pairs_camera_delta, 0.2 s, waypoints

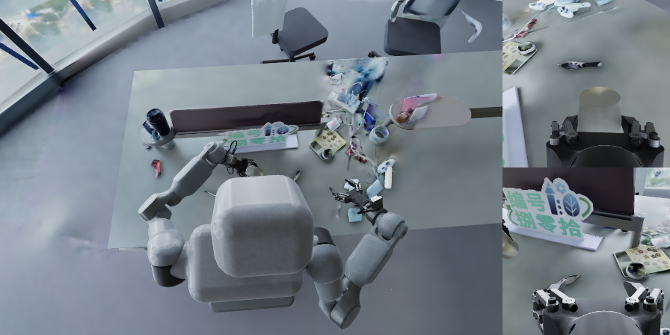R 411 78 1127, -37 -45 81, 89 -41 18, 89. L 24 28 1279, 70 33 64, -33 94 -11, 64. Camera 1292, -1 -38 -93

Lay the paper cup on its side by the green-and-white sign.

L: position x=-11 y=-2 z=+4 rotation rx=+4.9 ry=-4.0 rz=+6.5 grip=-13
